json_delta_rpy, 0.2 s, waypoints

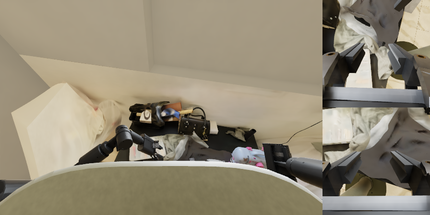R 322 -168 193, 47 9 -88, 8 -99 -6, 53. L 379 4 239, 0 -53 -85, -100 -1 0, 44. Base. Camera 118 1 982, 66 0 -75, 0 -100 0

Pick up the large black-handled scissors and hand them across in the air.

{"right": {"position": {"x": 0.2, "y": -0.1, "z": 0.1}, "grip": 0.70}, "left": {"rotation": {"roll": 0.0, "pitch": 0.0, "yaw": 0.1}}, "base": {"forward": -4.4, "left": -7.6, "turn_left": -1.2}}
